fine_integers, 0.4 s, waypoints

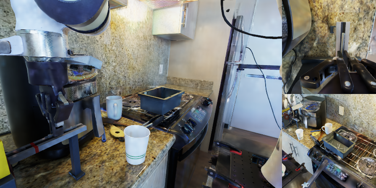R 541 394 142, -1 1 -100, -100 3 1, 5. Camera 205 535 319, 53 -81 -25, -83 -55 3
54145,39414,14153,21905,-22484,-279,534

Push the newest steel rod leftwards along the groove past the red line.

54210,40246,14801,22140,-22230,-15,0
